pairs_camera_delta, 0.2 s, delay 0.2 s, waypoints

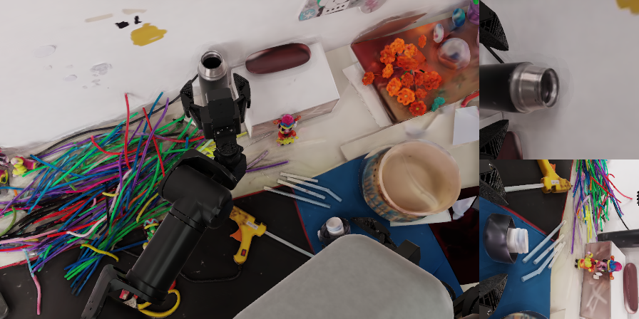R 220 165 966, -59 -44 68, 76 -59 28, 92. L -63 -191 944, -17 -80 57, 98 -17 6, 92. Camera 1004, 0 -26 -97

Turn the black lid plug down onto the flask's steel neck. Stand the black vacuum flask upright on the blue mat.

R: position x=-6 y=-4 z=+7 rotation rx=-0.1 ry=+0.2 rz=+0.1 grip=-61 | L: position x=+2 y=-9 z=+6 rotation rx=+0.4 ry=+0.8 rz=-0.1 grip=-61
